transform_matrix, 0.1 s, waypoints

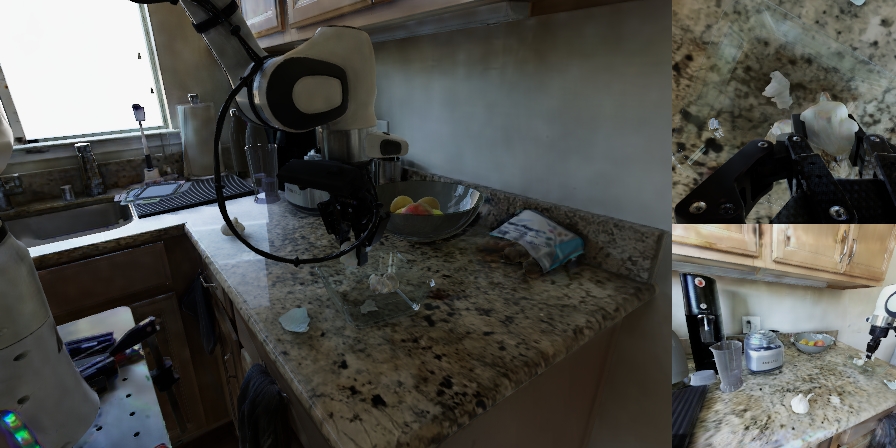R 467 -16 96, 0 0 -100, -23 97 0, 32. Camera 123 -492 386, 51 78 -37, 82 -56 -5
matrix: -0.972 -0.234 0.004 0.467 -0.234 0.972 0.001 -0.016 -0.004 0.000 -1.000 0.096; gripper: 0.032

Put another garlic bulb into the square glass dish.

matrix: -0.976 -0.219 -0.003 0.462 -0.219 0.976 0.000 -0.015 0.003 0.001 -1.000 0.095; gripper: 0.000
